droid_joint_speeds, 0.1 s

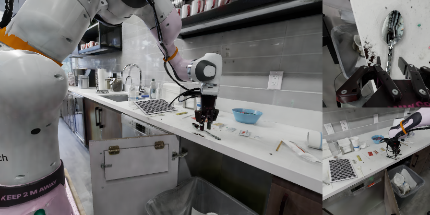R joints 13 31 -15 -100 10 129 94, 660 -1 28, -3 1 -100, 98 -20 -3, 44. Camera 12 -422 280, 63 74 -21, 76 -64 3

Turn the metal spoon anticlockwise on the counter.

[-0.01, 0.03, 0.01, 0.01, 0.01, 0.03, 0.00, 0.51]
